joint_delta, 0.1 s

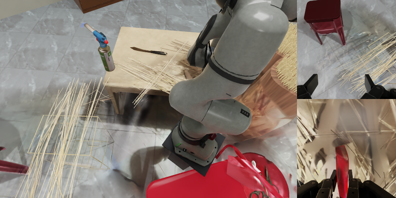R joints -81 7 5 -162 -2 168 -54, 95 -654 425, 1 0 -100, -36 -93 0, 24. L joints 6 -64 6 -161 2 126 8, 347 368 801, 48 0 -88, 0 -100 0, 88. Camera 5 -2 1219, 31 -40 -86, -79 -61 0

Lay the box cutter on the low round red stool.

R497496501498502497491476
